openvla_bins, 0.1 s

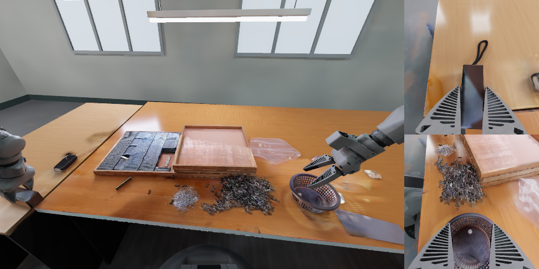R 434 172 659, -48 64 60, 31 -52 80, 86. L -754 248 678, -45 68 58, 23 -54 81, 51. Base. Camera 630, 0 -84 -54

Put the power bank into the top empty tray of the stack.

128 128 128 128 128 128 182 128 122 123 128 128 128 90 128 128 128
